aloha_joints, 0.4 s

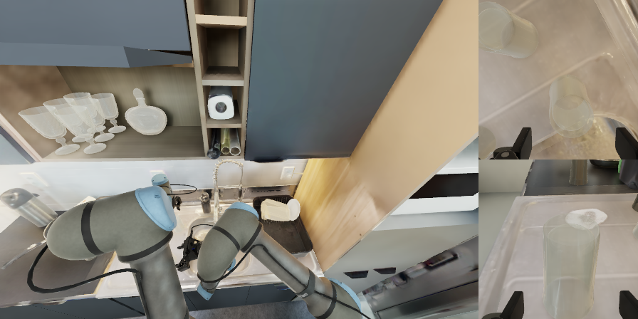R joints -37 -159 -103 45 120 -20, 416 299 69, 3 87 -50, 100 -3 0, 87. L joints -71 -125 -100 -46 90 -41, 623 339 161, 0 0 -100, 87 -50 0, 78. Camera 51 4 1042, 78 -8 -62, -8 -100 3
[-1.233, -2.179, -1.752, -0.811, 1.568, -0.709, 0.89, -0.642, -2.771, -1.804, 0.791, 2.096, -0.350, 1.00]

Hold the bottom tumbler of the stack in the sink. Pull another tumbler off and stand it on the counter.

done
